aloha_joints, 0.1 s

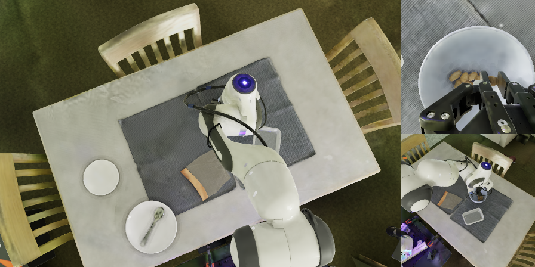R joints -19 39 5 -97 5 134 24, 653 -145 70, -1 11 -99, 68 73 7, 19. Camera 451 32 1294, 13 -5 -99, -38 -93 0
[-0.325, 0.688, 0.092, -1.690, 0.084, 2.345, 0.413, 0.22]

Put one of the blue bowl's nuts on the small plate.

[-0.247, 0.543, 0.089, -1.793, 0.074, 2.308, 0.569, 0.00]
